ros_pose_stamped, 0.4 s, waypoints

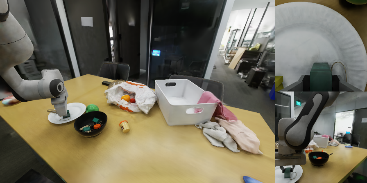R 463 333 37, 0 -1 -100, -63 -78 1, 27. Camera 102 -313 477, 83 33 -45, 37 -93 0
pose: {position: {x: 0.4629, y: 0.3327, z: 0.0367}, orientation: {x: 0.942, y: -0.335, z: 0.002, w: 0.004}}
gripper: {position: 0.0269}

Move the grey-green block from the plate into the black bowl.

pose: {position: {x: 0.4620, y: 0.3322, z: 0.0405}, orientation: {x: 0.940, y: -0.340, z: 0.001, w: 0.001}}
gripper: {position: 0.0222}
